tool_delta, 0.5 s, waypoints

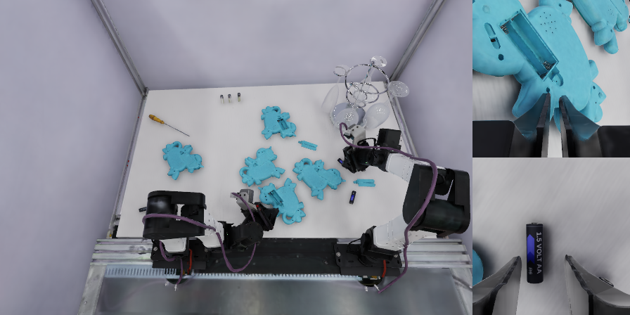R 365 902 474, -39 72 57, 82 -1 58, 36. L 71 887 284, 55 29 78, 70 -68 -24, 8. Camera 934, -6 87 49, 100 6 0

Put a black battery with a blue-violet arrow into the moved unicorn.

R488493503501498501499 L487473498507494513501
